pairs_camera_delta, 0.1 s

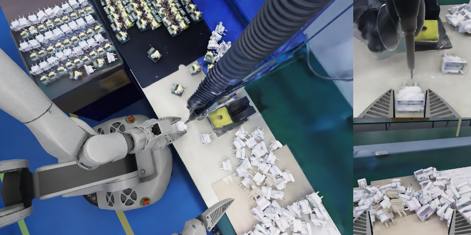R 177 315 536, 88 -11 47, 20 97 -15, 119. L 14 34 687, 62 -15 77, 39 91 -14, 46. Base. Camera 710, 0 -15 -99

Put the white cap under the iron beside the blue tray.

R: position x=+0 y=+0 z=+0 | L: position x=+3 y=-1 z=-12 rotation rx=+0.1 ry=+0.4 rz=+0.2 grip=-9 | base forward=+0 left=+0 turn_left=+0.0
